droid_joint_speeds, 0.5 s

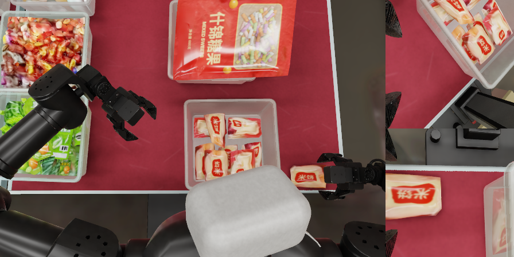R joints -40 -105 89 -132 -12 12 33, 171 -352 71, 0 30 -95, 100 -1 0, 90. L joints -58 71 -71 -112 13 -4 -81, 315 211 190, -32 -38 -87, -76 65 -1, 73. Camera 151 67 1124, 17 0 -99, 0 -100 0

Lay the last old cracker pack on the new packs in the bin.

[0.05, 0.24, 0.07, 0.16, 0.05, 0.05, -0.11, 0.02, 0.00, 0.00, 0.00, 0.00, 0.00, 0.00, 0.00, 0.20]
